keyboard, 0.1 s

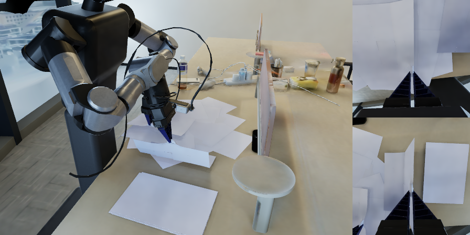R -23 560 875, 32 94 -11, -30 -1 -95, 8. L -123 642 1147, -1 100 0, -38 0 -93, 8. Camera 694, 0 47 88, 100 0 0

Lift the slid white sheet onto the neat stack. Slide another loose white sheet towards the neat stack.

R> a6 r2 s28 e1 x8 L> d18 r5 s16 q1 x8
